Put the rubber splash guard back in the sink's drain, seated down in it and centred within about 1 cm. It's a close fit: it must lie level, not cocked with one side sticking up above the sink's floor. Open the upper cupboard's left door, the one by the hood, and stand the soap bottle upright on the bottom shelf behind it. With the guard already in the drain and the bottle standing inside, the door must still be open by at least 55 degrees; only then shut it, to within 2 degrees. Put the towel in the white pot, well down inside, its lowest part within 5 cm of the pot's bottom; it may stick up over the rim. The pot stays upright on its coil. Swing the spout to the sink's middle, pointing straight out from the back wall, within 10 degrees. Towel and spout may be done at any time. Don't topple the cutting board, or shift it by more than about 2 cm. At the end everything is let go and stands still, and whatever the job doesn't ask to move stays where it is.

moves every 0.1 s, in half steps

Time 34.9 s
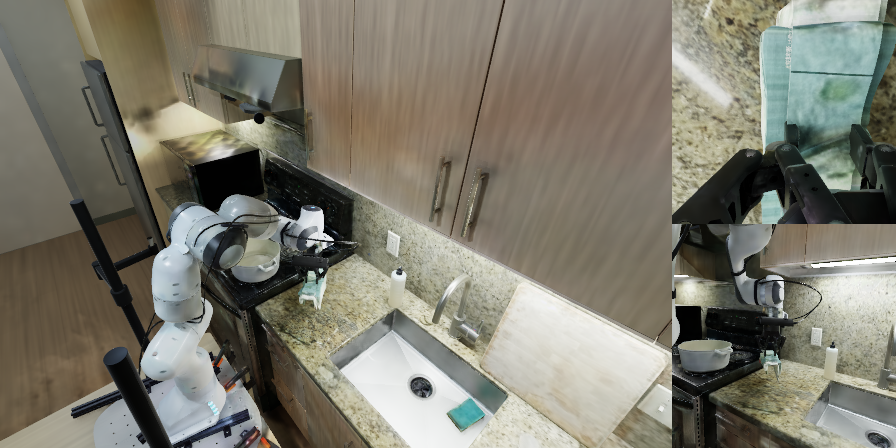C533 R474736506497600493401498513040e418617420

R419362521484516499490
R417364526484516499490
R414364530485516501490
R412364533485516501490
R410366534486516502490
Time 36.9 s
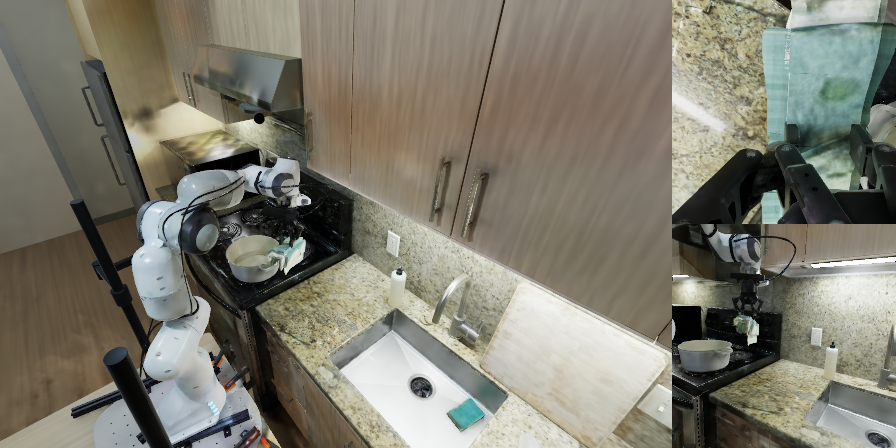C533 R450698516493598480404499529040e401613424

hold
hold
hold
R499504498
R499504498
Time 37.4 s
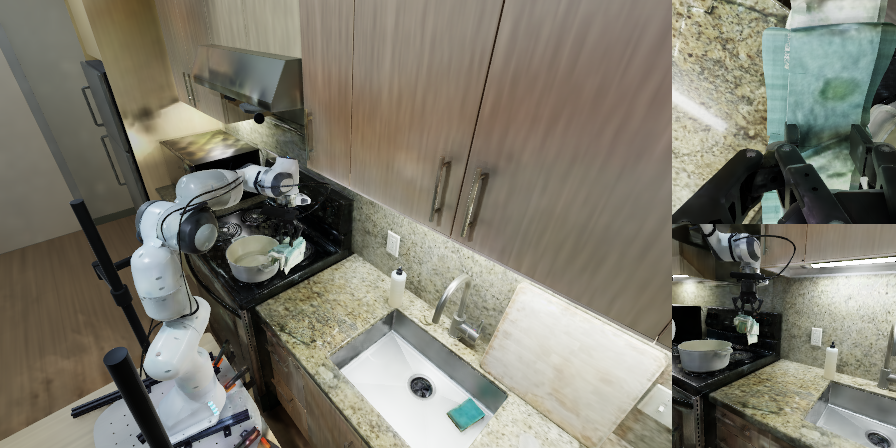C533 R450697516494598480404500528040e400613424

R499504498
R499504498
hold
hold
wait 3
R481500520501508497490
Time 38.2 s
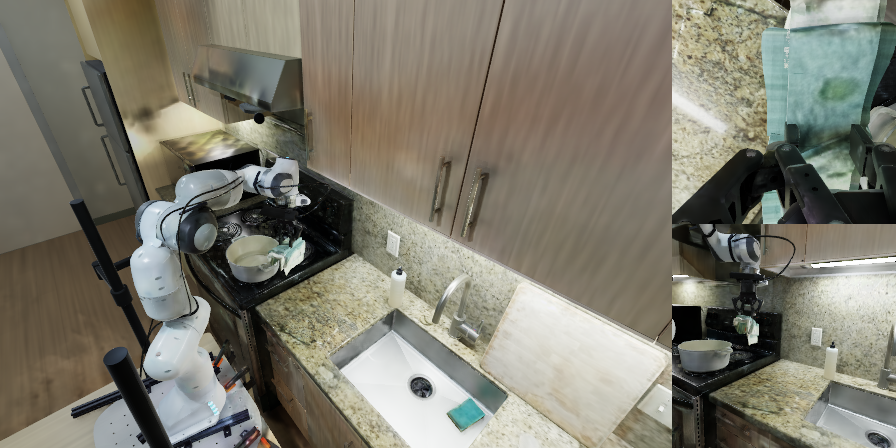C533 R450698515494598479404500529040e399613424

R458500538505514496490
R437500554506522495490
R425500567510526493490
R423500570510528493490
R425500571510528493490
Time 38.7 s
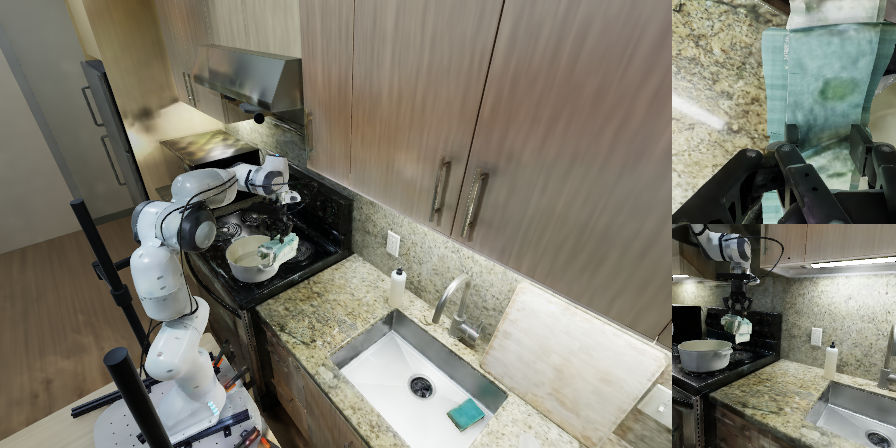C533 R439697524494598484408501539040e398613424

R426500568510528493490
R427502570510528493490
R428502572511528495490
R427504575509528496490
R430504576509528496490
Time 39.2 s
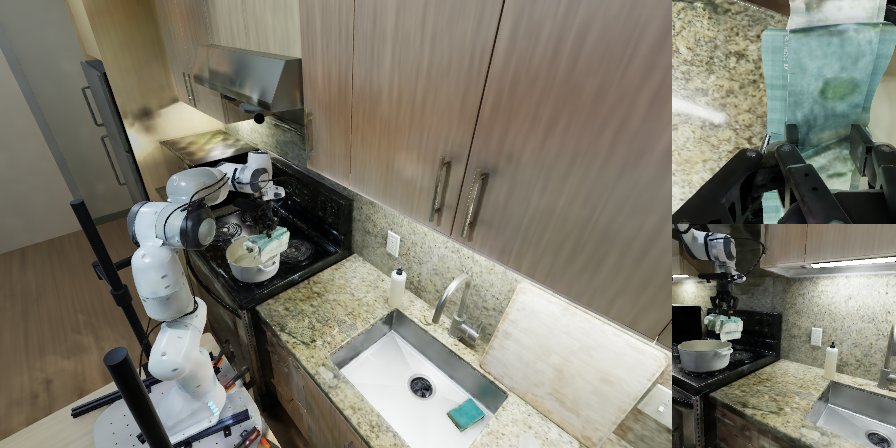C533 R425697534498599489416504554040e397613425

R429502578510528498490
R428500581513528498490
R428500581513528498490
R428504581511528499490
R428510581511528499490
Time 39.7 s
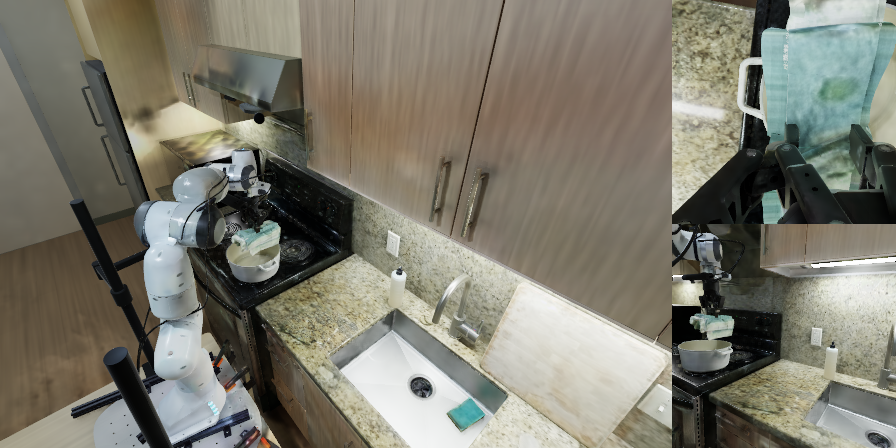C533 R411697544501600495426504567040e401615428

R438534574509526500490
R447556570507522501490
R466578554505516502490
R478594542504512505490
R488606530503508505490
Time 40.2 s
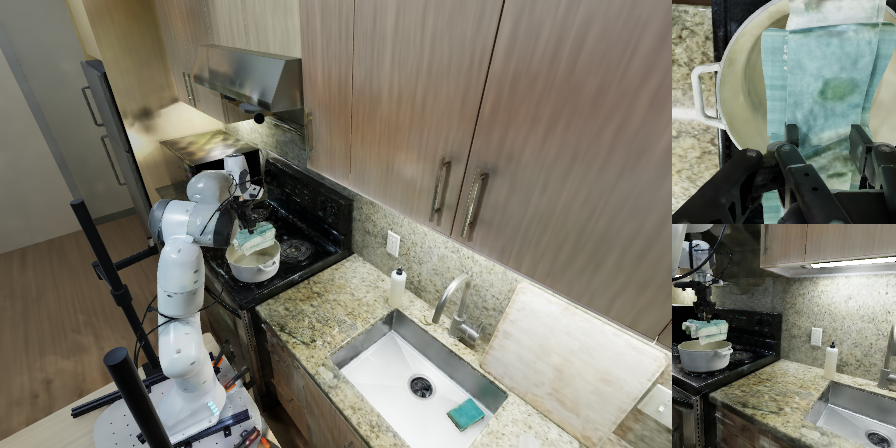C533 R404706552502600499432502574040e407618434

R492610521502506504490
R491612518
R490612516
R487610515
R487610515
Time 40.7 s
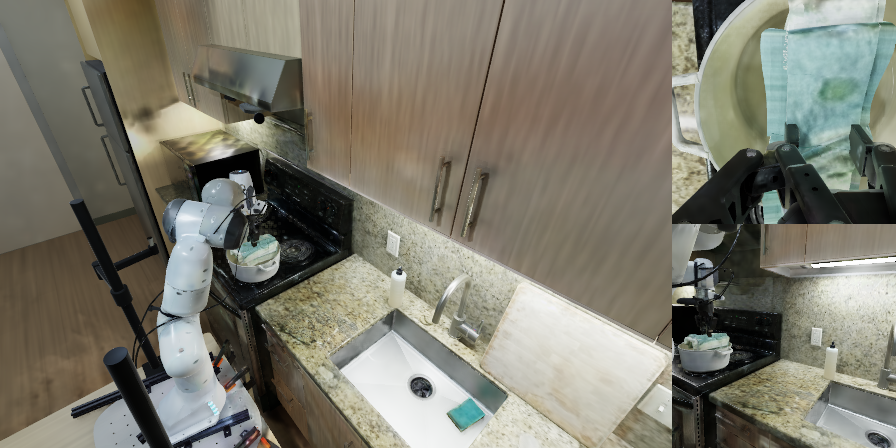C533 R405723552501600499433501575040e413621438

R485600514
R485590514
R483564515500502500522
R483544515500502500522
R483528515502502499522
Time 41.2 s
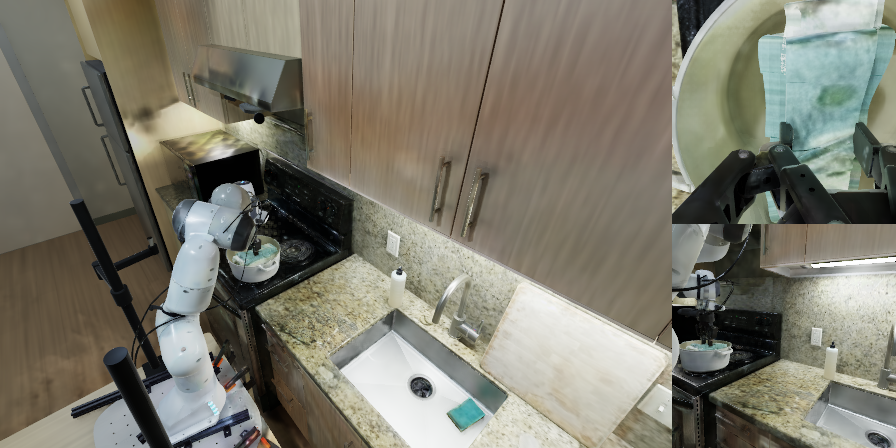C533 R405734552500600499433501574051e416624442

R485520514502502499515
R486520513502502499506
R486520513
R487520510
R490516507
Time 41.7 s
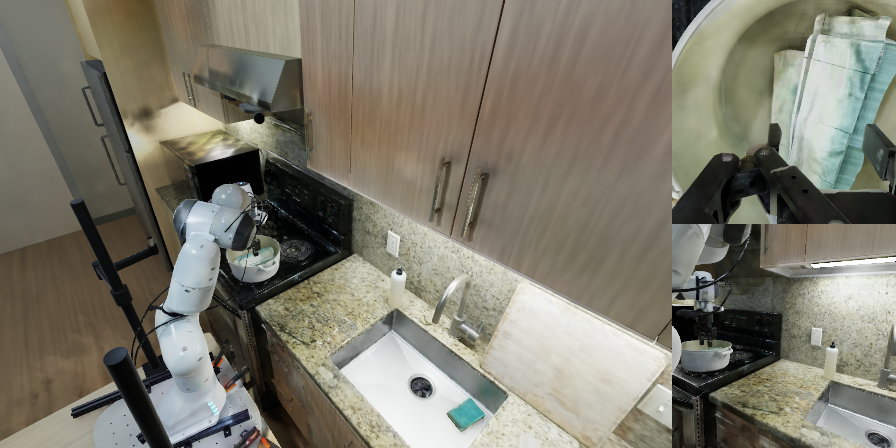C533 R403736553501600500434501575062e416625443

R496508506
R500502504
R503498505
R502494504
R502446504
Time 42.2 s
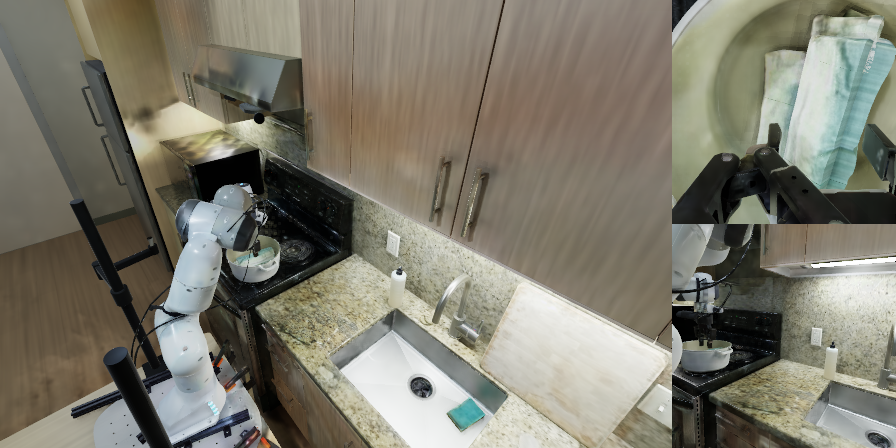C533 R403736554500600500434500575062e417625443

R503400501501500497500
R507358497502500495500
R514332487504498489500
R514370478502496490500
R510422471498496492500
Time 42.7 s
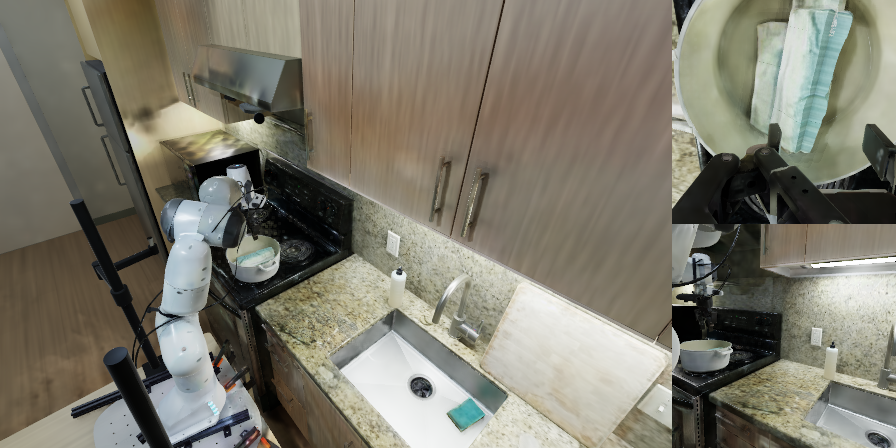C533 R405715559504600505435499576062e411621439

R504470467494496496500
R501496469494496501500
R500504471493496503500
R501504473493496503500
R500502478495498503500
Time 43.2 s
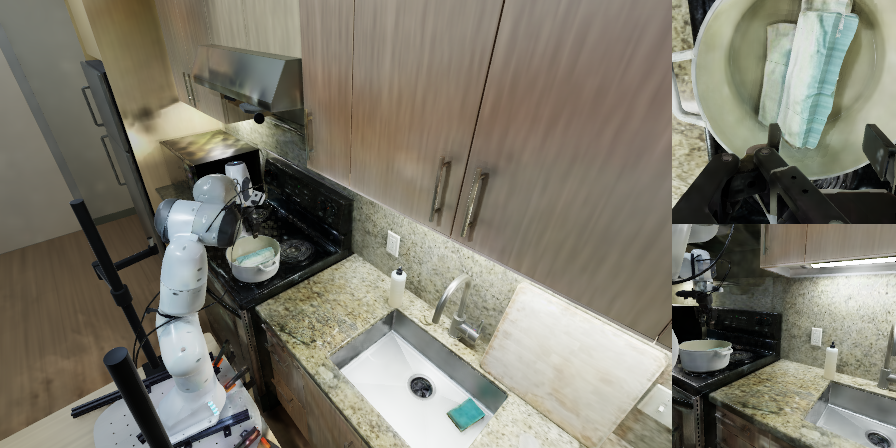C533 R406713556504600504435500576062e408619437

R499498483
R498496490
R499496494
R500496496
hold
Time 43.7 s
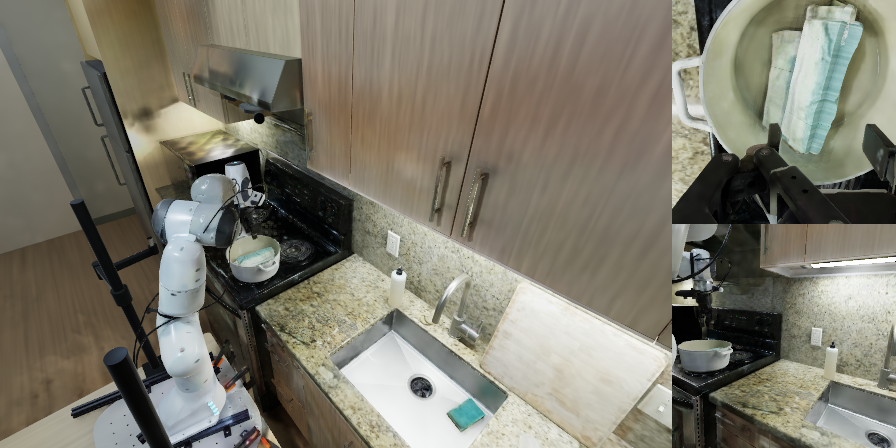C533 R405712554504600503434501575062e408618436

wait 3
R500502504
R500502504
R500502504
R500502504
R500502504
R527464505509498491500
R556426506518498482500
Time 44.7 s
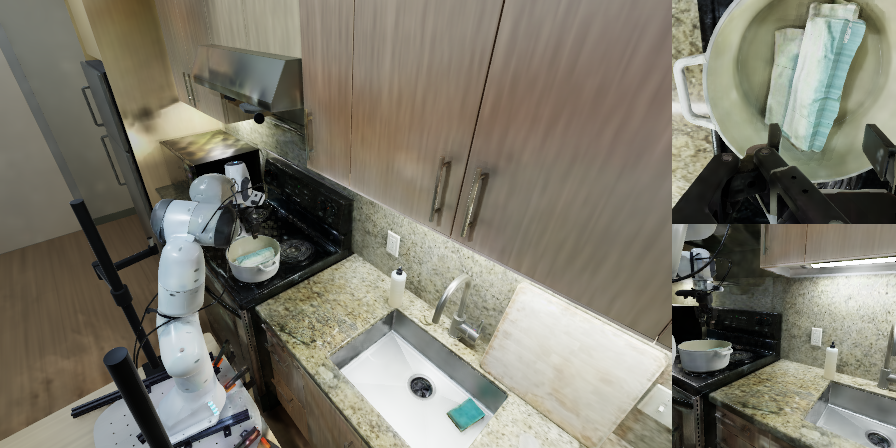C533 R407711555506600504434501575062e406618434

R580390506526496475500
R590368499527498469500
R590362488528498465500
R587364483527498463500
R587366478527496463500
